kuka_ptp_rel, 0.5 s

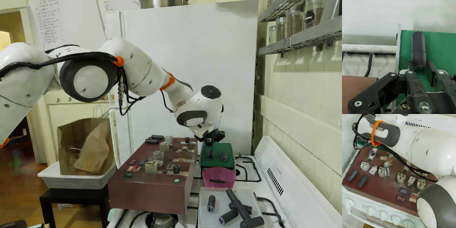R joints -4 44 21 -85 30 150 107, 792 246 86, 34 54 -77, 85 -52 0, 20. Camera 278 -530 420, 38 90 -20, 92 -39 -4

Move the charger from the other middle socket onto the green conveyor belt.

PTP_REL {A1 -0.44, A2 0.03, A3 0.54, A4 -0.17, A5 -0.34, A6 0.24, A7 0.07}
GRIP(0.0)
